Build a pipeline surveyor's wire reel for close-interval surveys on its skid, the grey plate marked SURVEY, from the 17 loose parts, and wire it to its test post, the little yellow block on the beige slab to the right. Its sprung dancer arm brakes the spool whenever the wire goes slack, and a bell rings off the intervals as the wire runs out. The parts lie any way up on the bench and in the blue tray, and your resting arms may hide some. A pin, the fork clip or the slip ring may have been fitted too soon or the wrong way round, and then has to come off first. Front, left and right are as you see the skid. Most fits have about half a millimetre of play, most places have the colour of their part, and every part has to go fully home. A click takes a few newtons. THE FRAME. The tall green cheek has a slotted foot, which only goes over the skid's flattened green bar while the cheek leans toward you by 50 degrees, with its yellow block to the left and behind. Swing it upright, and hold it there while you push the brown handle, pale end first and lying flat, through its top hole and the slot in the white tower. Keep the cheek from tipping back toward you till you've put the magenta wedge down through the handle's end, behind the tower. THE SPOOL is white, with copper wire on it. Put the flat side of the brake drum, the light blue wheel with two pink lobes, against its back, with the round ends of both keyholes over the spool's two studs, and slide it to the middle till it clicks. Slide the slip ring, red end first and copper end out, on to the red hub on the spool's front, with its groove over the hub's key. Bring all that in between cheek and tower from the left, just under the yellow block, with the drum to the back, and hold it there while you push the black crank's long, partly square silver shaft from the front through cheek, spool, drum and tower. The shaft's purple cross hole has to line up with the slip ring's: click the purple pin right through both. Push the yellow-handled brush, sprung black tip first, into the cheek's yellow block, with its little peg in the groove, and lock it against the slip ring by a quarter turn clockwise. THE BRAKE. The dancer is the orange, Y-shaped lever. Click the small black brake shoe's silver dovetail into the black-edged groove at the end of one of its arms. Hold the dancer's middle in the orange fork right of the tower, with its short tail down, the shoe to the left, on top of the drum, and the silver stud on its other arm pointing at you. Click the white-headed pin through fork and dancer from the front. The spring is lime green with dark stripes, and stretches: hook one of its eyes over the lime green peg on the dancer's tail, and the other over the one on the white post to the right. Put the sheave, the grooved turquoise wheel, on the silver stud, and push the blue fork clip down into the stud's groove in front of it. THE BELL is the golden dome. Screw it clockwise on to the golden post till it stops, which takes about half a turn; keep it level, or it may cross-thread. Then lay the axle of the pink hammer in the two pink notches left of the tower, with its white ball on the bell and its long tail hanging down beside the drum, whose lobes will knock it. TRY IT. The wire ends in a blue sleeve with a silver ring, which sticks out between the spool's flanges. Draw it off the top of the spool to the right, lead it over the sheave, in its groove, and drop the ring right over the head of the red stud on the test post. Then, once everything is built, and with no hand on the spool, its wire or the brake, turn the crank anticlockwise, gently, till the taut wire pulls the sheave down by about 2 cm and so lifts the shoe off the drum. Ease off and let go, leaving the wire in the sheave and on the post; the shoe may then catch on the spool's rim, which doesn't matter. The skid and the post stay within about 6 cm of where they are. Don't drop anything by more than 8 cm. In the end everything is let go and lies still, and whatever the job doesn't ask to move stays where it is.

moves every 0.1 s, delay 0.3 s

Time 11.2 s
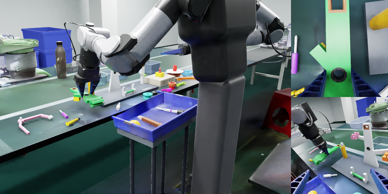C519 R524559583401505488489522597104e658532599 L436603541478596519572502569042e483543476

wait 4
L499500500501501502490e502501497
L495500499502503507490e506503489
L491498496504505513490e512504479
L492494497506509517490e518505469
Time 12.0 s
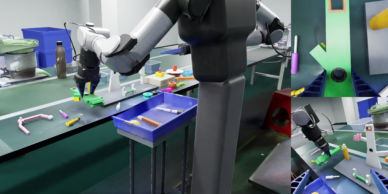C519 R523558582401504487488523597104e658533599 L436603542478595520572502569042e483543475

L496487498508512520490e524504463
L502477502509514523490e528501459
L512468505510516524490e531497457
L524459510511518523490e532492458
